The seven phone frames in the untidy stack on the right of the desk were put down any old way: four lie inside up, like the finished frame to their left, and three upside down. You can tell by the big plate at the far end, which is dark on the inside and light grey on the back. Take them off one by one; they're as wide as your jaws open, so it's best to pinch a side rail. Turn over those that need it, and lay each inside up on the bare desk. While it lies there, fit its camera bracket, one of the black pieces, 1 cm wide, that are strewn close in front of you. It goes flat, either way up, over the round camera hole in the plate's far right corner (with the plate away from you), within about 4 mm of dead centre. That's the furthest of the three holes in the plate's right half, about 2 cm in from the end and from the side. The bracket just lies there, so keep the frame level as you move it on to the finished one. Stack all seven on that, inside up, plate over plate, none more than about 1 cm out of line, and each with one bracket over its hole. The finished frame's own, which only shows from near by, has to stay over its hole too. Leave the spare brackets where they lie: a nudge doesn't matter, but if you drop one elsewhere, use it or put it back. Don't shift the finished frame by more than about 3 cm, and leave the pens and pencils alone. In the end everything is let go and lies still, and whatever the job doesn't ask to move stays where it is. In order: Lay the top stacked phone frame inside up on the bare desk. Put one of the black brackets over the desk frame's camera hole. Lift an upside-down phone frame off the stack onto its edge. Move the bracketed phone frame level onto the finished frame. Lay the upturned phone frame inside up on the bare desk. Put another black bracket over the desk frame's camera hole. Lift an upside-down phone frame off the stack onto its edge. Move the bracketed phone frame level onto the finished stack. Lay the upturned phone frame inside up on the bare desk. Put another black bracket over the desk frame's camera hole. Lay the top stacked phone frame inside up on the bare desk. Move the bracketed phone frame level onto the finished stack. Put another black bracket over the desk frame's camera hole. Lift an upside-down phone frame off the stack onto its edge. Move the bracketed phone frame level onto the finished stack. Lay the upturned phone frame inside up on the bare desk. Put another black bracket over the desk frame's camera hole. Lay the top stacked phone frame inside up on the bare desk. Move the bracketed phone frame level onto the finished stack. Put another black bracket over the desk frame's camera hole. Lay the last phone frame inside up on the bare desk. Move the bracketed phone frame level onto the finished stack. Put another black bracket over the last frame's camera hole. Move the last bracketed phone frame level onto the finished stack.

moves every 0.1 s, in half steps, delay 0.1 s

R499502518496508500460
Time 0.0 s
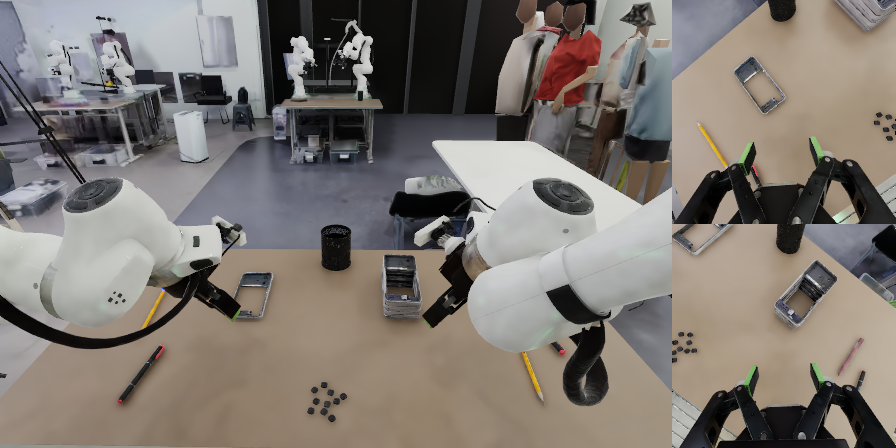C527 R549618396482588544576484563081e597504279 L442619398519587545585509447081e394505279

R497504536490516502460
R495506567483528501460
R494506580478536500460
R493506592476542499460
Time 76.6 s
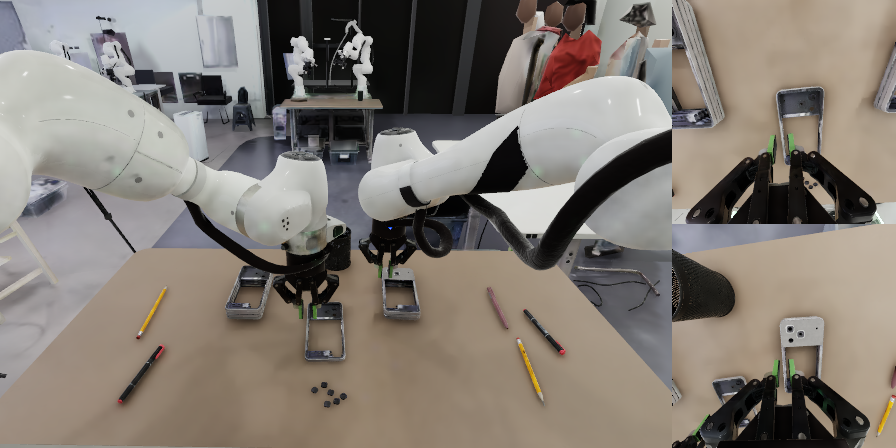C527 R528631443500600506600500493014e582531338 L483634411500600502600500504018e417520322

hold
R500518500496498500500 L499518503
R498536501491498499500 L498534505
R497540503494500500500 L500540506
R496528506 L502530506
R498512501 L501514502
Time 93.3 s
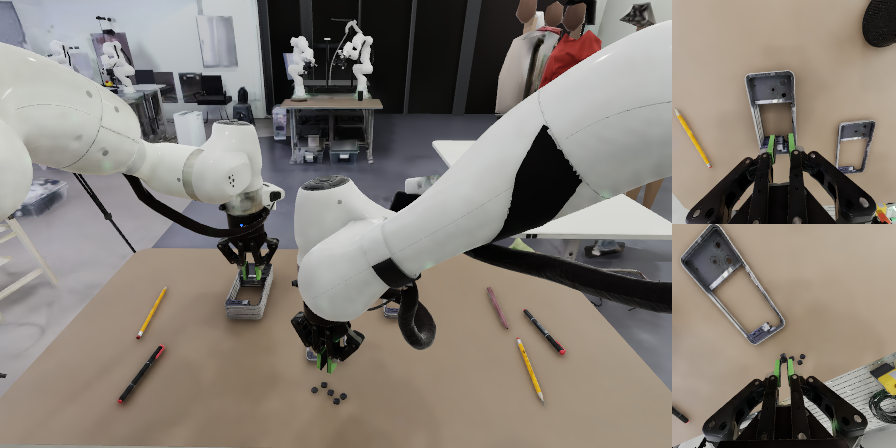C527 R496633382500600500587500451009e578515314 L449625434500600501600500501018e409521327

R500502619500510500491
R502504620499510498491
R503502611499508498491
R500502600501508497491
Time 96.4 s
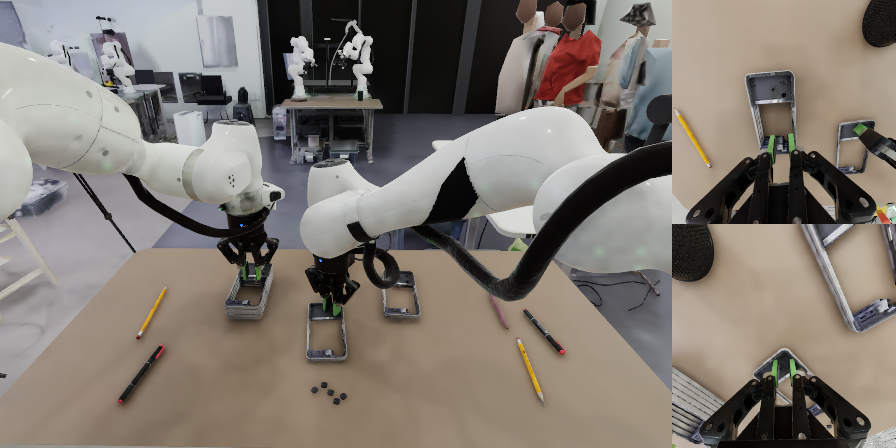C527 R496642424500600500582500443015e571537339 L449625434500600501600500501018e409521327

R503480497
R504456498
R540446512500486500500 L517504489
R575456525500474500500 L534508477
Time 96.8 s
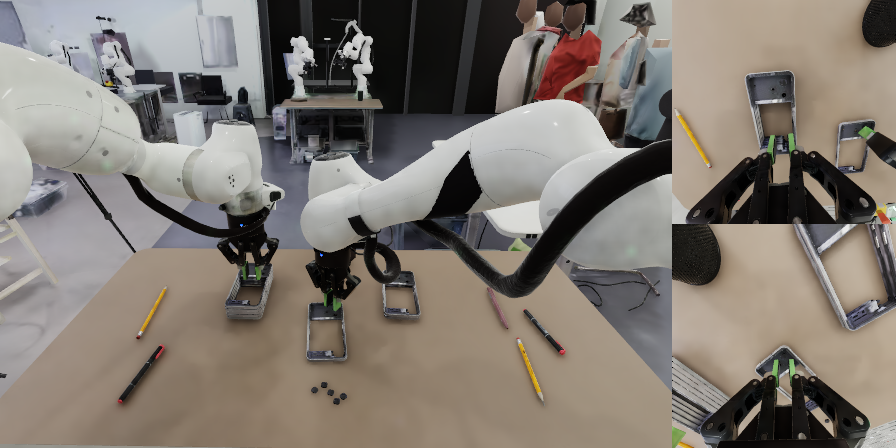C527 R498637425500600500583500444014e572535338 L450626434500600501600500501018e409521326

R609484537500470500500 L560516458
R611496538501466502500 L572518449502496499500
R608500535501464502500 L583522440
R611498538501464502500 L587522438503496501500
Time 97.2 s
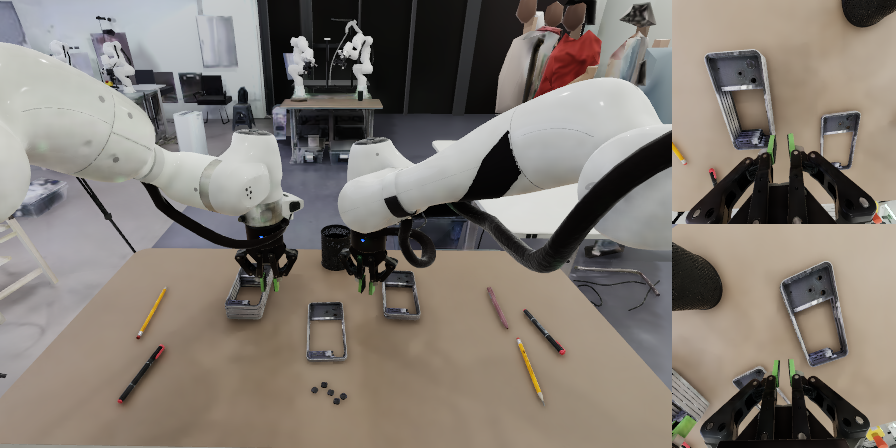C527 R519634433501600501594499465014e581530337 L463629425501600501600499502018e412520324

R604496537501468502500 L580522443
R592496533501470502500 L569518452503496501500
R566498523500476500500 L545512468
R548498517500484500500 L534510477
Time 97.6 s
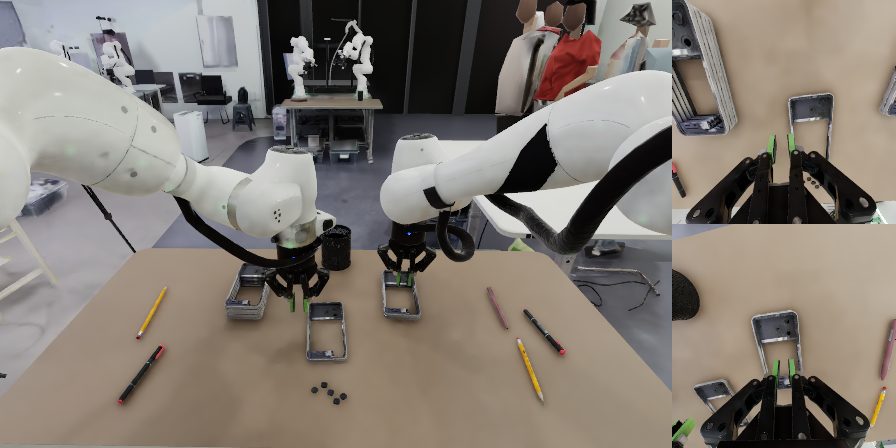C527 R541633440501600501599499487014e589528337 L479633414500600501600500504018e416520322

R525498509501490502500 L521508487
R518498506501494502500 L513506490
R507498501 L503502497
hold
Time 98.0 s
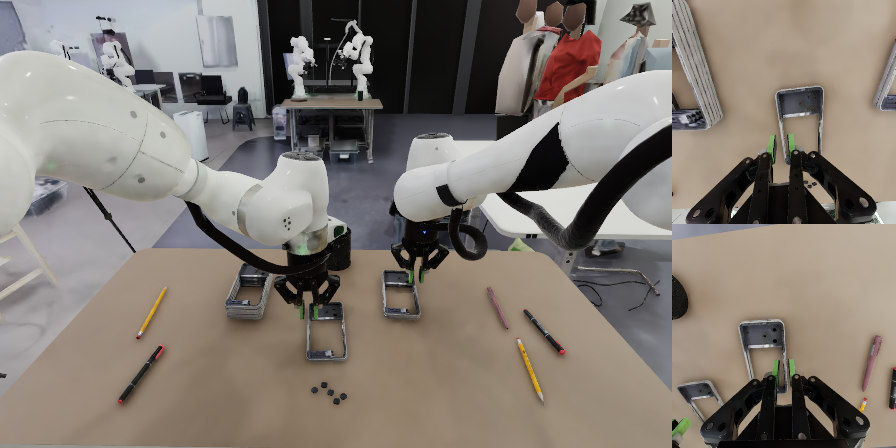C527 R547634442500600502600500494014e592528337 L484634411500600501600500504018e418520322

R496496500
hold
hold
hold
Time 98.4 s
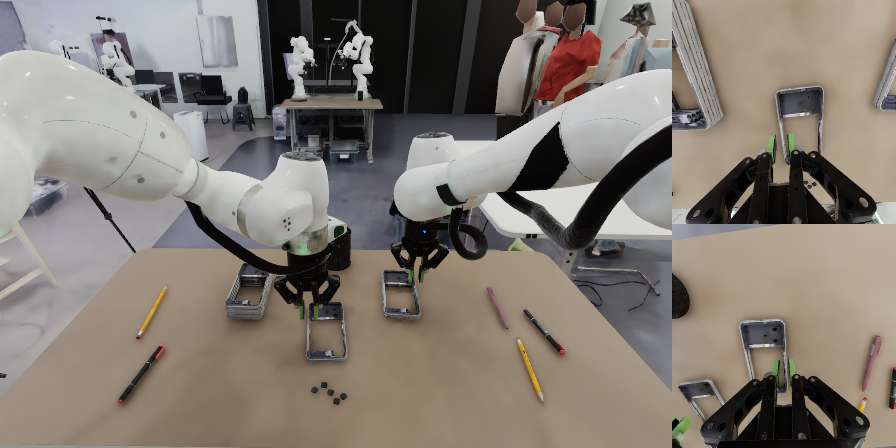C527 R546633442500600502600500494014e592528337 L483634411500600502600500505018e418520322

hold
hold
R502516499 L502518504
R504534498500502500500 L500534506
R503538501 L500540506
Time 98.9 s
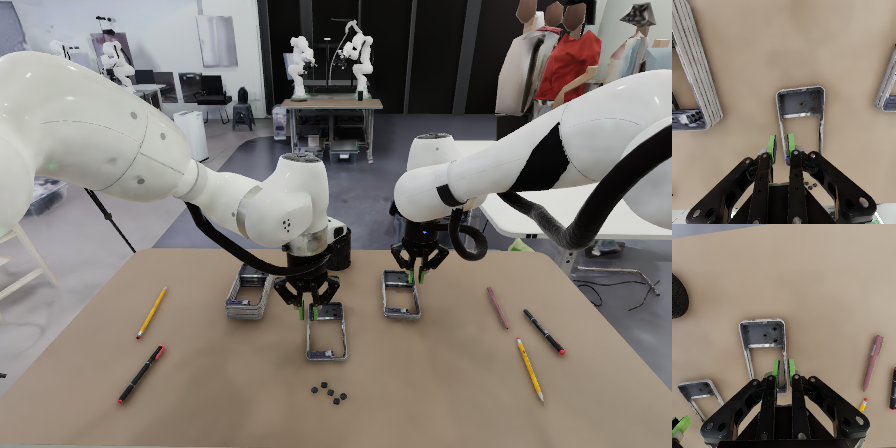C527 R547635442500600501600500494014e592528337 L483636411500600502600500505018e418520322

R502530504 L500530504
R502514504 L501512502
R501510502 L501510502
R499508503502502499486 L501508502500498500482
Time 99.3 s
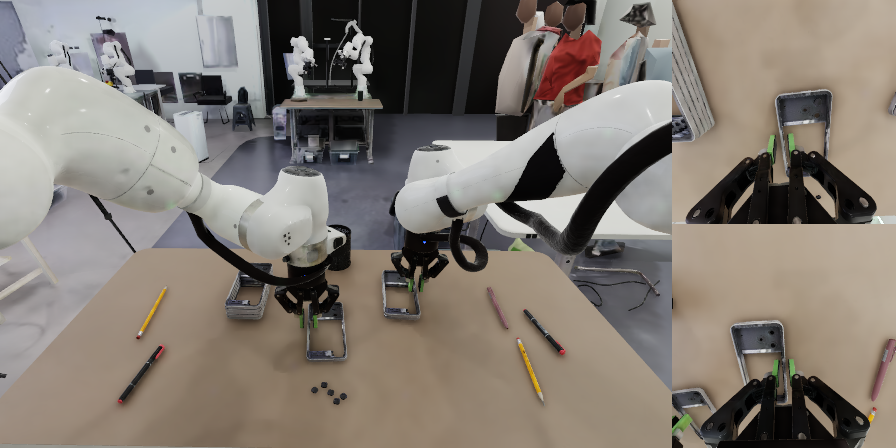C527 R547640442499600501600501493014e592530339 L483641412500600502600500505018e419522324

R499504503502502499486 L501504502500498500482
R501502502502500499488 L503500501500500500485
R503500501499500498495 L503500501500500500493
R503484501499500498495 L501482502500500500495
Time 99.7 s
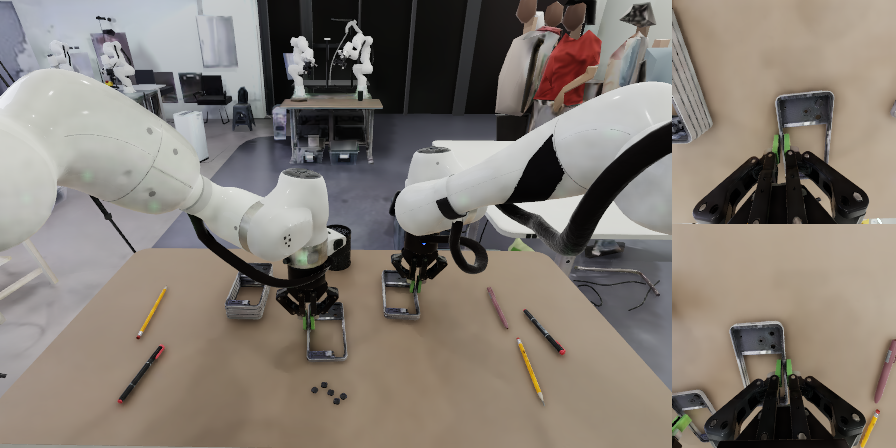C527 R547641442499600502600501493005e592530339 L483642412500600502600500505005e419522324

R501466502499500498495 L501466502500500500495
R500458500 L500458500498500501495
R498464496 L501464497
R497480499 L501480497
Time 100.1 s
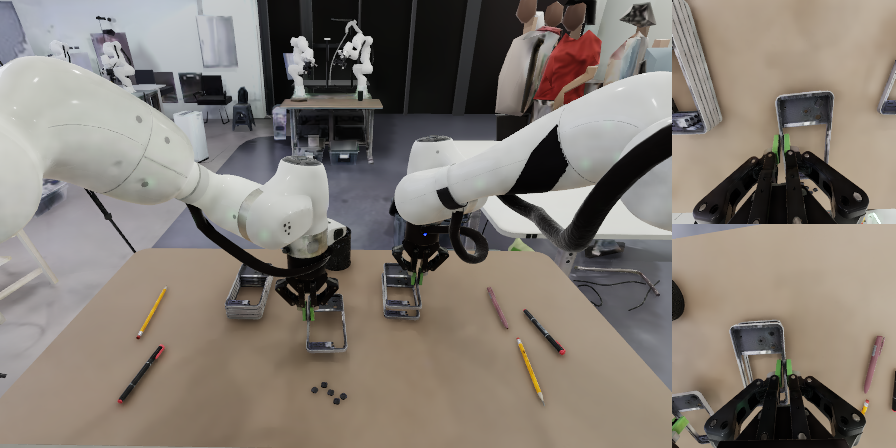C527 R547634442500600502600500493005e591528337 L483635412500600502600500506005e418521322

R498486501 L501486497
R498494501 L501494497
hold
hold
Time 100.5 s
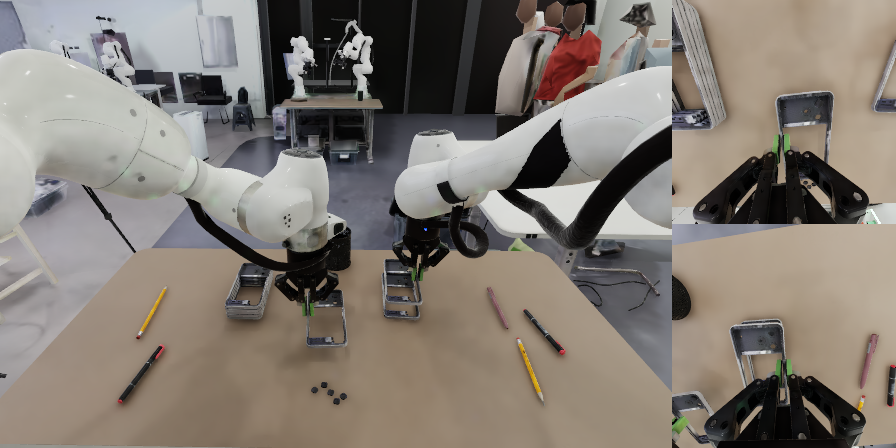C527 R547632442500600502600500493005e591527336 L483633412500600502600500506005e418520322

hold
hold
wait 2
R479500487 L484494518
R458502472500496500495 L467490535500504500495
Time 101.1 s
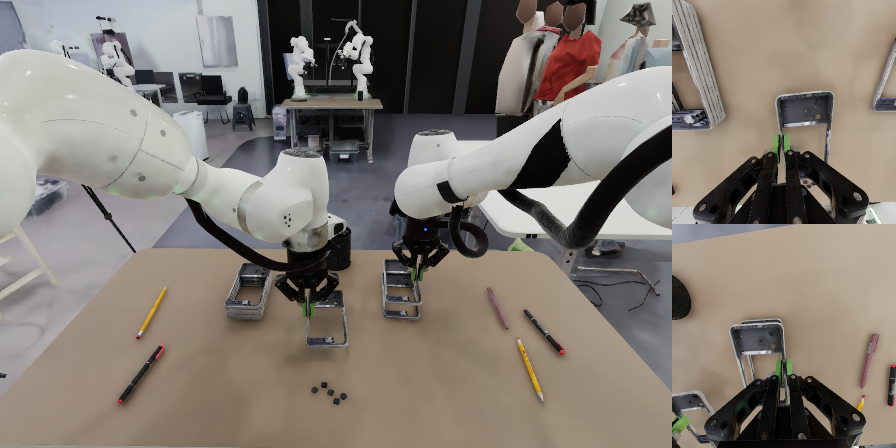C527 R546632442500600502600500493005e591527336 L483633412500600502600500505005e418521322

R425504449500494500495 L439482562
R411504437502494499495 L427480576498506501495
R399506429502494499495 L423476582499506503495
R399508429501494497495 L427476580499506503495
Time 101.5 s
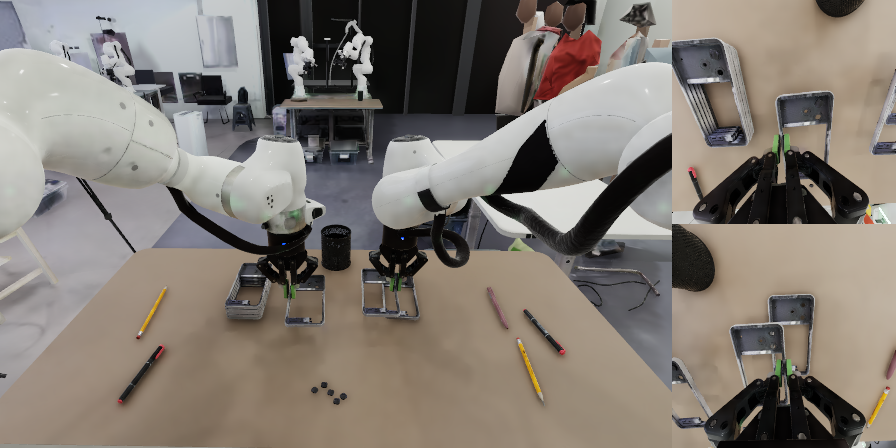C527 R530633431500600501600501498005e587525333 L470629425500600501600500502005e415522326

R398508432501494497495 L447482561
R399506434501494497495 L458488545
R419514445502494499495 L478494524500502500495
R437524457 L486496514
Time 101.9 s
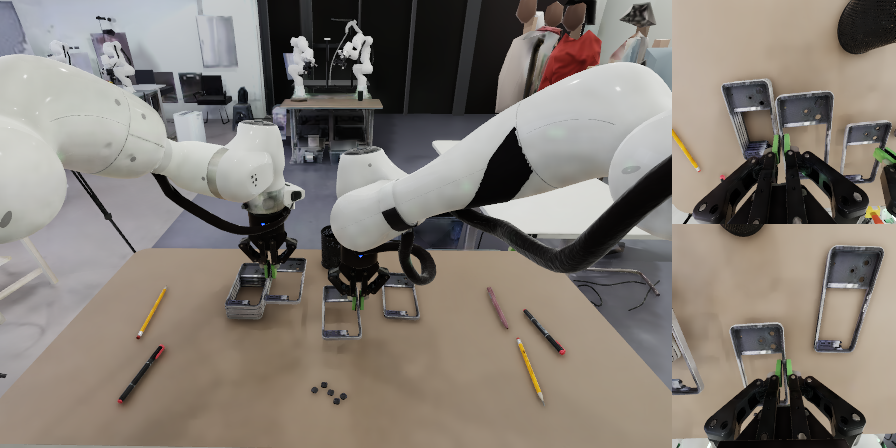C527 R506635415501600501600499504005e579525331 L458626438499600501600501499005e413525331

R471534482 L496498506
R490534496502498499495
R503524503
R503516503
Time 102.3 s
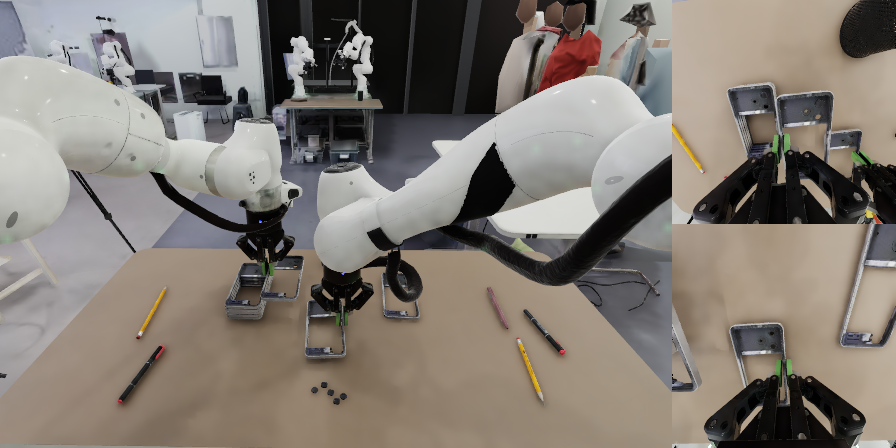C527 R502640412501600501600499504005e576526331 L458626438499600501600501499005e413526331

R500508500
R501506502
R501504502500502500514
R501502502500502500511
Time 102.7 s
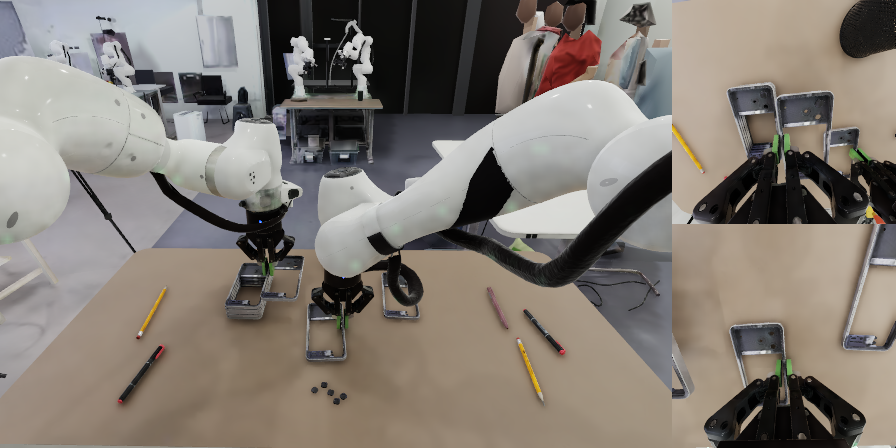C527 R502642412501600501600499505005e576527332 L458626438499600501600501499005e413526331

R501502502500500500511
hold
R499476498
R498450496500502500500
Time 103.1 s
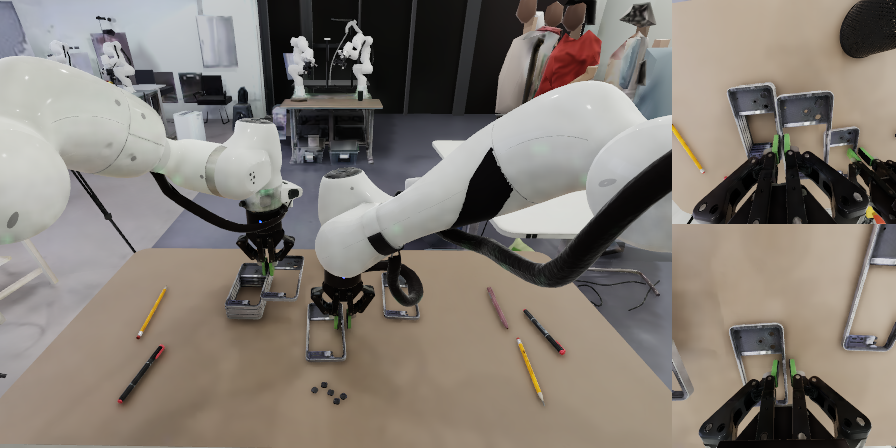C527 R502642413500600501600500504016e576526330 L458626438499600501600501499005e413526331

R486448450499518498500
R472468407499534498500
R461498373500542500500
R462504377501544502500
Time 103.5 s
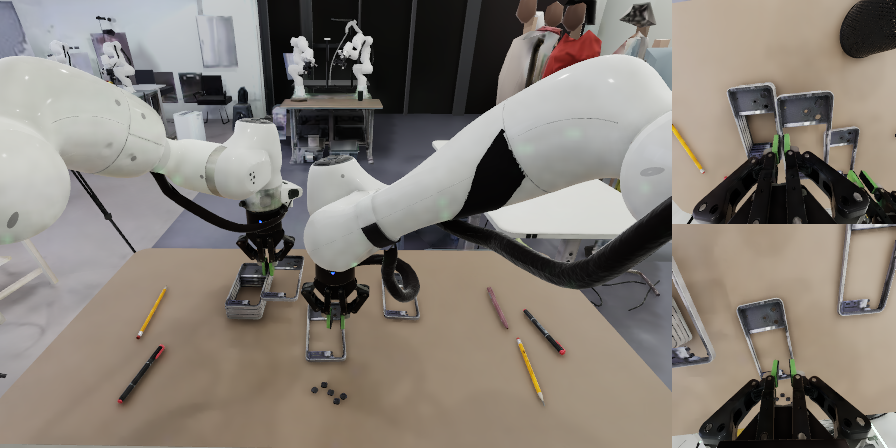C527 R496634397501600500599499483016e576520322 L458626438499600501600501499005e413526331

R470506385501542502500
R467506388501542502500
R475504413501532502500
R483502438500522500500
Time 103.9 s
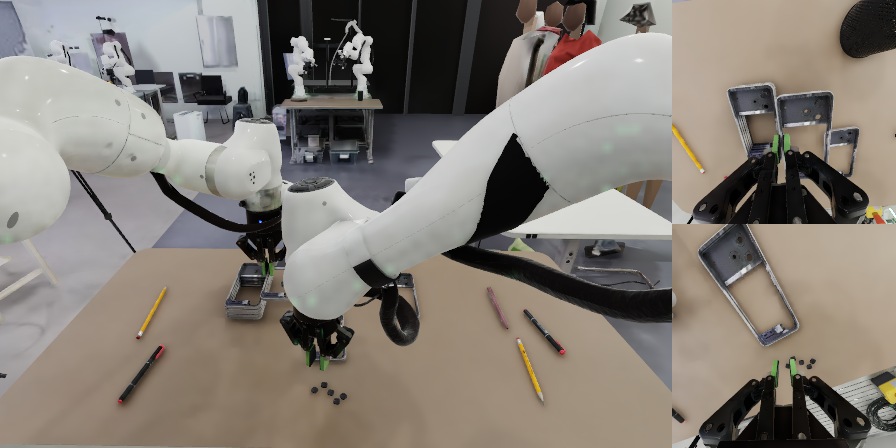C527 R489635374500600500590500456016e575515313 L458626438499600501600501499005e413526331

R493502468500514500500
R495502478500508500500
R500500489
R500500496
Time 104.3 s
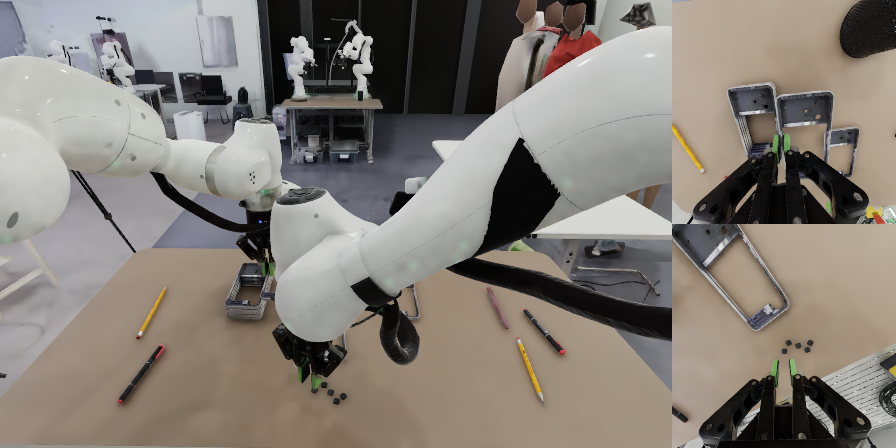C527 R488635369500600500586499450016e574514310 L458626438499600501600501499005e413526331

hold
hold
L477500503
L456500508
R500514500 L424500514
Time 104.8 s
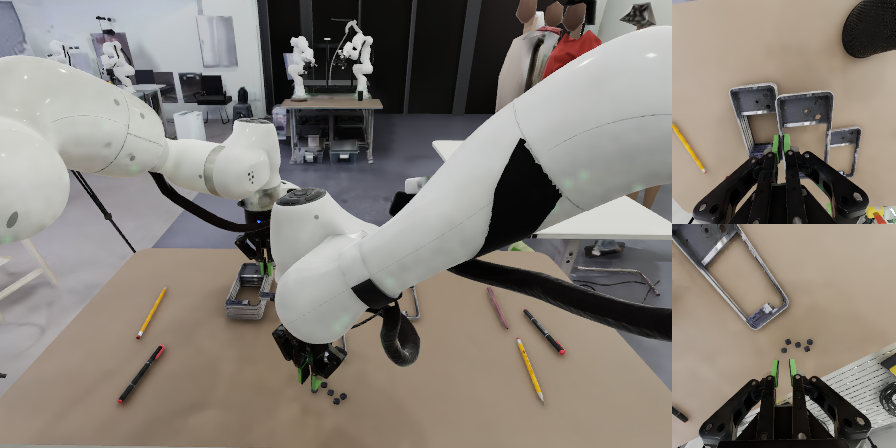C527 R488635369500600500586500450016e574514310 L454625439498600501600502499005e411525331

R500532500 L412500517500502500495
R499538503 L424510514
R499532503 L444520510
R499516503 L476528505
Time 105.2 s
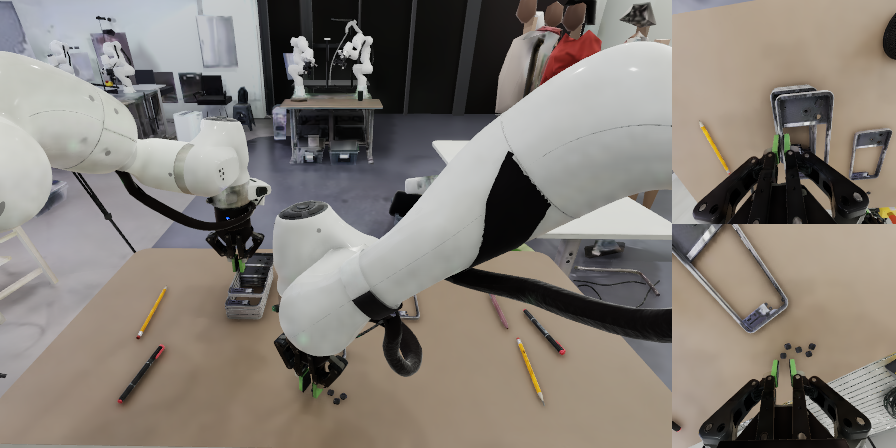C527 R488641369500600499586500449016e573515312 L438627442498600501600502498005e407524331

R498512501 L493528503
R499512503 L503520503
R499510503 L503514501
R498506501 L501510502
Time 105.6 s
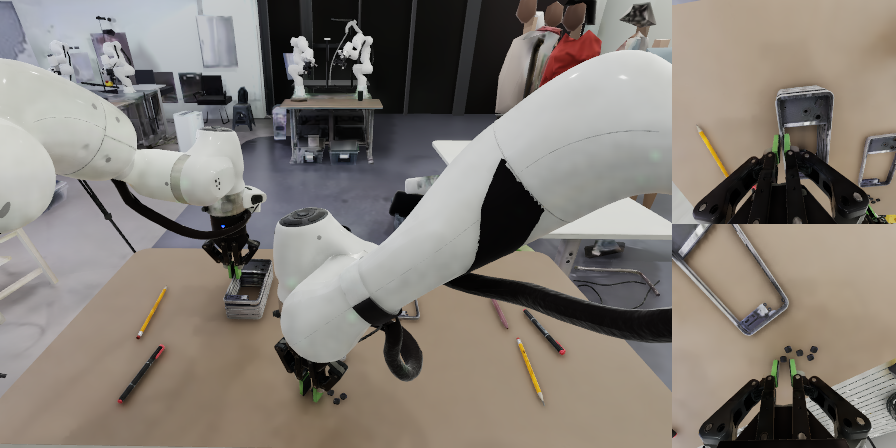C527 R488643369500600499586500449016e572516313 L437631442498600501600502498005e407525332

R498504501 L501508502
R498504501500500500484 L499504503501500502514
R499504503500500500484 L499502503501500502513
R500504500500500500486 L499502503501498502512
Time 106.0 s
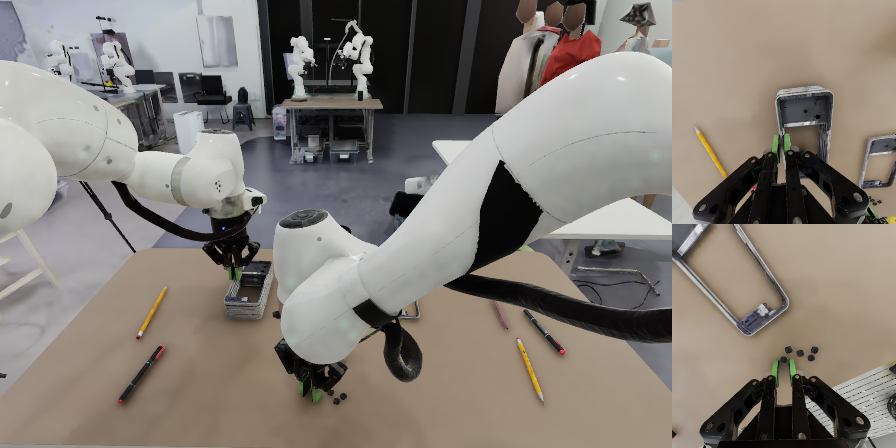C527 R488643369500600500586500449012e572516313 L437632442498600501600502498009e407525333

R500504500500500500492
R500484500500500500492 L501486502
R500464500500500500492 L501470502
R500448500 L499464498
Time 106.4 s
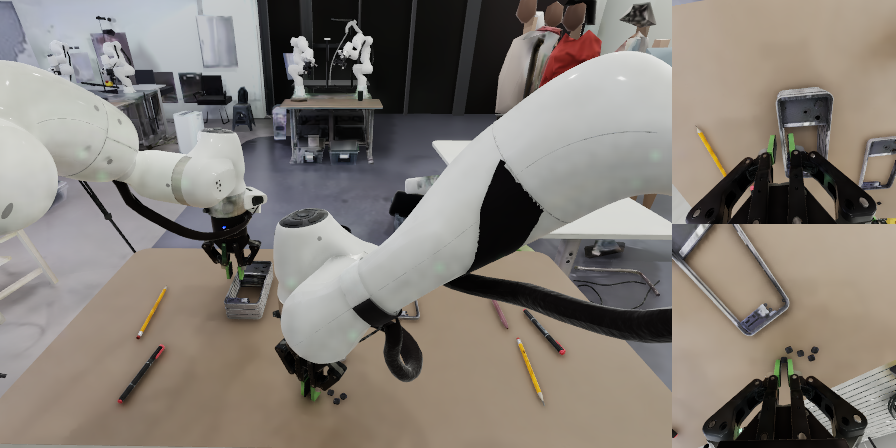C527 R488642369500600500586500449009e573516312 L437630443498600501600502499018e407525332

R501450497 L498470496
R501472497 L499484498
R500482500 L499488498
R500490500 L499494498
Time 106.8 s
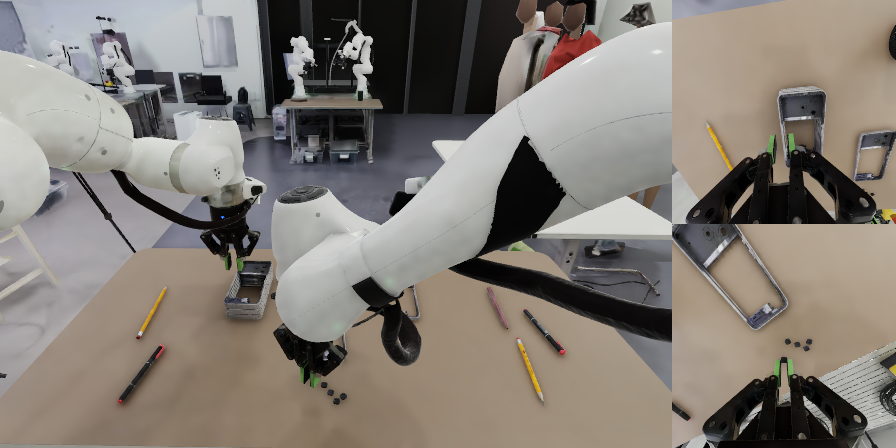C527 R488634369500600500586500449009e575513309 L437625443497600501600503499018e407524331

R500494500
hold
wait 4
R503498523
R507498547500502500492
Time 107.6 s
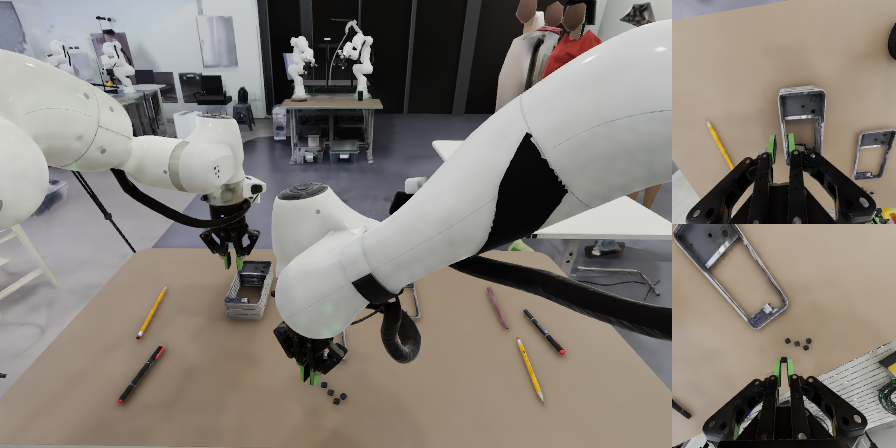C527 R488633370500600500586500449009e575514310 L437624443497600501600503499018e407524331

R514500587499504498492
R518504607499506498492
R519502624500506500492
R520500626502506499492
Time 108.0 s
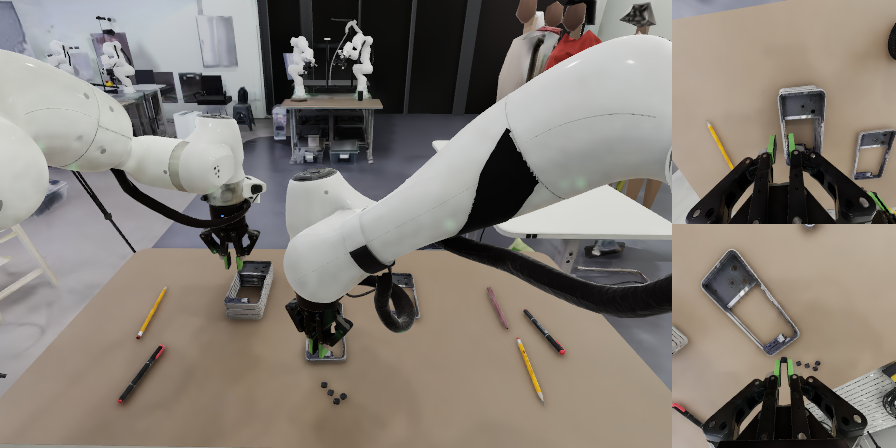C527 R492633391499600499584500446009e573519318 L437624443497600501600503499018e407524331

R519500618
R515500610499504498492
R511500584
R509500563499504498492
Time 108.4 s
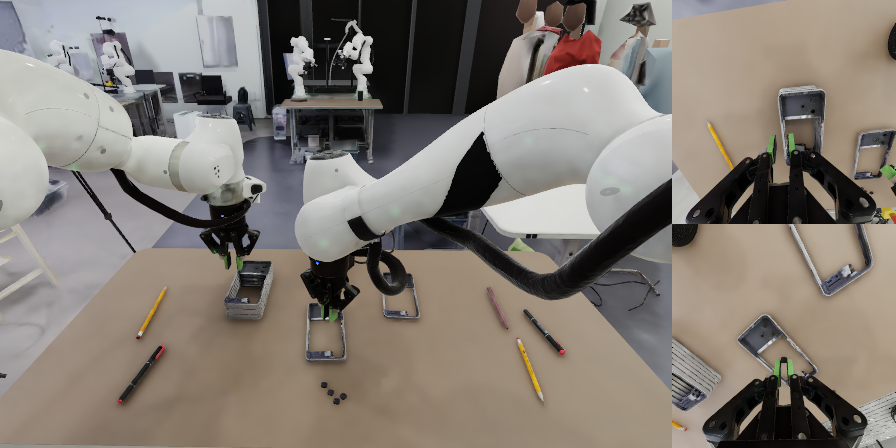C527 R496634411499600500582500443009e572525328 L437624443497600501600503499018e407524331

R502500532
R503500523
R502500510
R500500504
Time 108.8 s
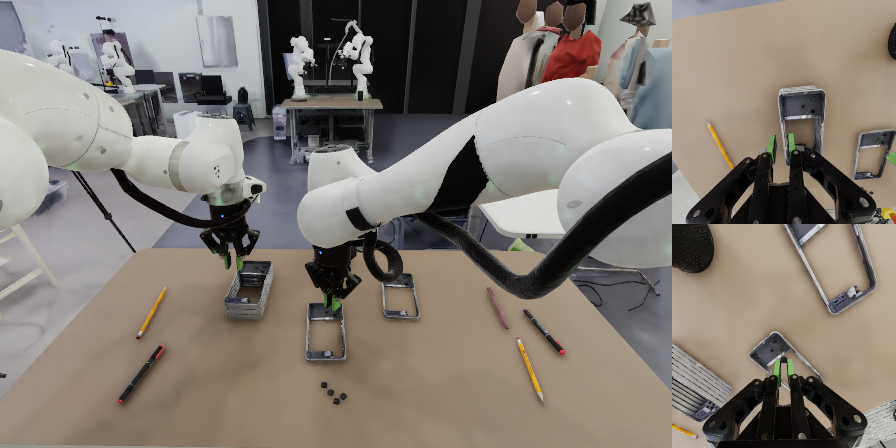C527 R497634418500600499581500442009e571530332 L437624443497600501600503499018e407524331

hold
hold
hold
hold
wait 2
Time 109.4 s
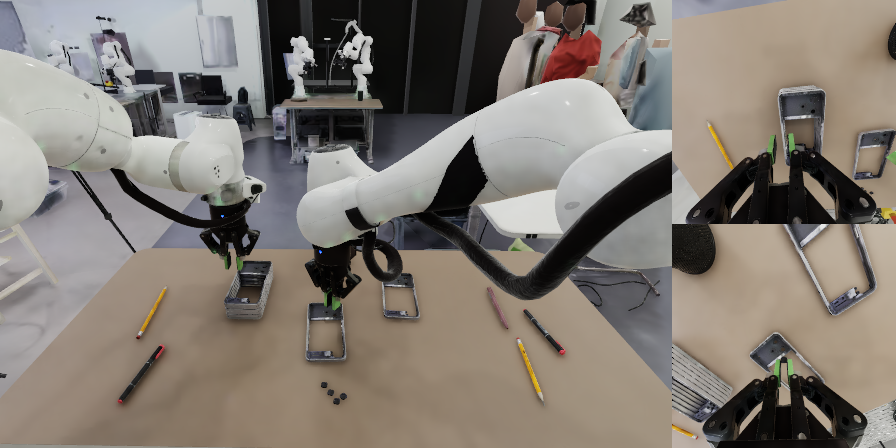C527 R497634418500600500581500442009e570530332 L437624443497600501600503499018e407524331

hold
hold
R499514518
R496528536
R495538535
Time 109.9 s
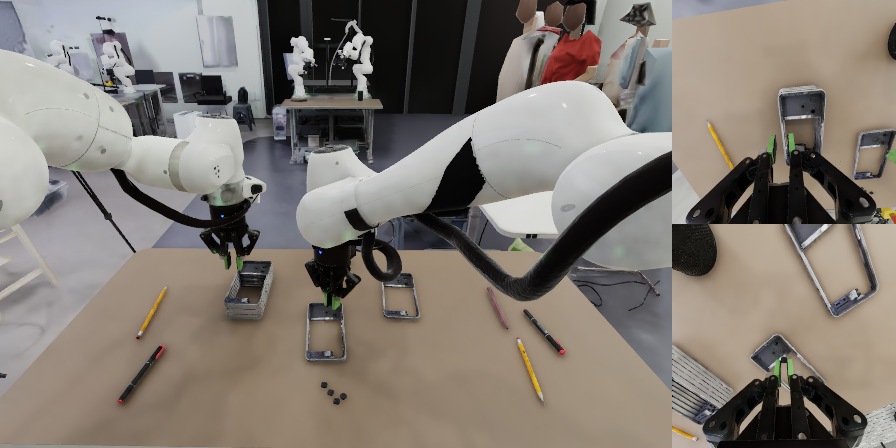C527 R496635420500600500581500442009e570531333 L437624443497600501600503499018e407524331

R495536519500498500492
R499518503
R501512502
R501508502
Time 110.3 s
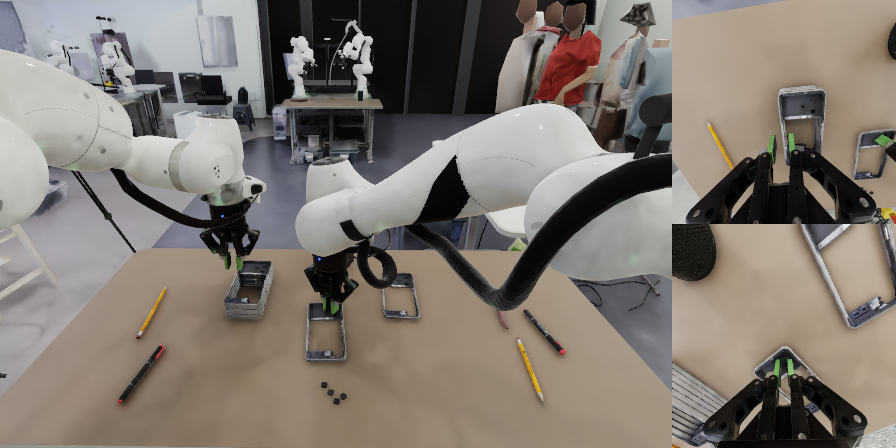C527 R496641424501600500582499442009e568536337 L437624443497600501600503499018e407524331

R498508501
R500504500500498500514
R500502500500498500505
R500502500500500500505
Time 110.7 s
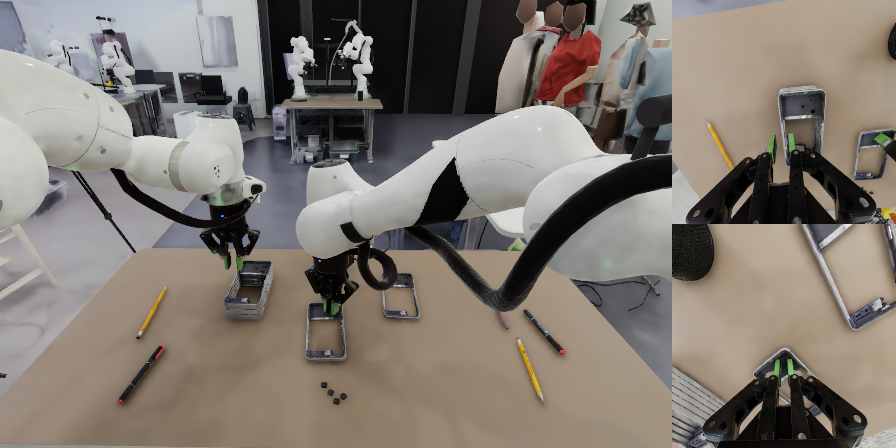C527 R496642424501600500582499443012e568537337 L437624443497600501600503499018e407524331

hold
R502480499 L519504488
R504456500 L536508477
R542448513500486500505 L564514456501498497500
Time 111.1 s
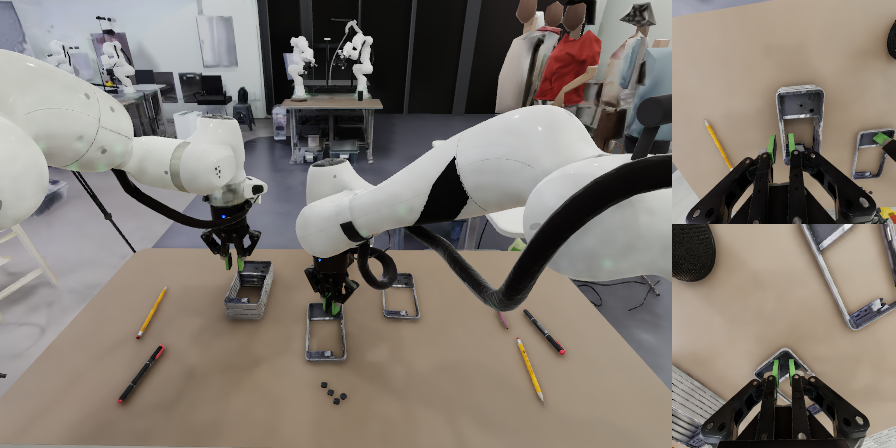C527 R496639425501600500582500442013e570535336 L440625440497600500600503499018e408523329

R579460524501474502505 L577516446
R613492538499470503500 L589520437502496499500
R615502537501468502500 L595520437
R610504535501466502500 L593522438502496499500
